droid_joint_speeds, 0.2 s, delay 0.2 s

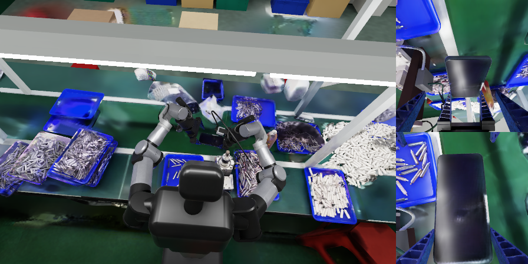R joints -61 -49 27 -77 -85 82 -142, 498 -137 198, 17 57 -81, 98 -17 9, 78. L joints -84 27 -32 -49 82 90 -25, 500 -21 242, 1 -48 -88, 99 -15 9, 103. Camera -183 -10 1378, 53 1 -85, 6 -100 3

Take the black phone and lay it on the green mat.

[0.01, 0.00, 0.00, -0.02, 0.00, -0.01, 0.01, 0.64, 0.00, 0.00, -0.01, 0.00, 0.01, 0.00, 0.00, 0.00]
